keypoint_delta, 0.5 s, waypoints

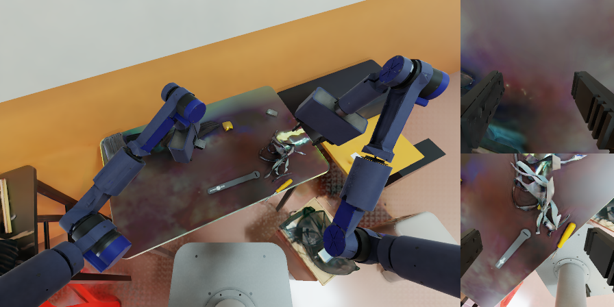R 225 540 372, -25 95 16, 82 30 -48, 67. L -136 664 385, 1 100 2, -18 2 -98, 43. Base. Head 0 60. Camera 751, 0 87 50, 100 0 0

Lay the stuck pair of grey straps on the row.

R500500500 L650545424529499504464501490 B500500500
